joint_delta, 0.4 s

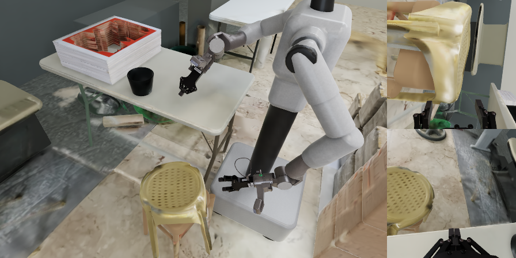R joints 58 14 -81 -88 29 36 15, 424 199 853, 29 71 -64, 95 -11 31, 0. L joints 46 8 7 -65 -121 -11 -54, 113 350 561, 87 36 -34, 31 13 94, 70. Camera 2 953 1483, 30 -65 -70, -89 -46 5

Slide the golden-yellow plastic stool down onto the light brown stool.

done
